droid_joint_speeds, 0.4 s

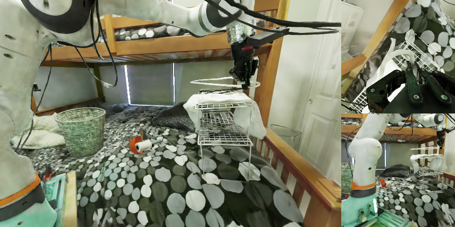R joints -12 27 -5 -68 6 114 -100, 755 -191 457, 30 -4 -95, -94 12 -30, 10. Camera 205 -492 523, 52 81 -29, 83 -55 -4

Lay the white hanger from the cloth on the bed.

[-0.01, 0.00, 0.02, 0.00, -0.01, 0.00, 0.01, 1.00]
